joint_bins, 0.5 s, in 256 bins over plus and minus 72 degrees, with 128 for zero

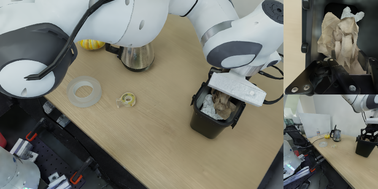R joints -21 34 -15 -86 14 119 -53, 595 -375 135, 0 4 -100, -20 98 4, 47. Camera 122 -419 805, 40 32 -86, 62 -78 0

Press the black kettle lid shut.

133 111 128 122 122 117 135 20
